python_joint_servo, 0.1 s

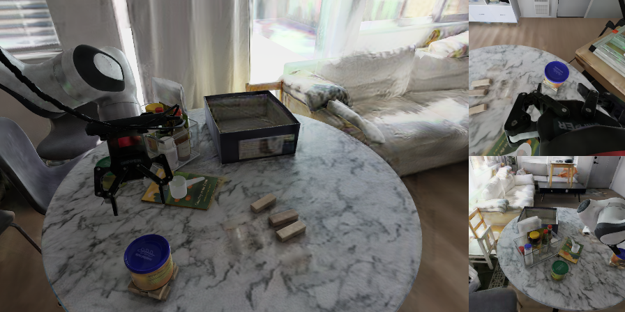R joints 0 18 0 -119 -37 105 -35, 463 -135 141, -40 -58 -71, -82 57 0, 88. Camera 222 -531 569, 68 47 -57, 57 -82 0
arm.servo_j([0.003, 0.317, 0.008, -2.077, -0.643, 1.838, -0.602])
arm.gripper.move(0.088)

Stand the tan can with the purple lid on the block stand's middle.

arm.servo_j([0.008, 0.306, 0.009, -2.080, -0.635, 1.827, -0.608])
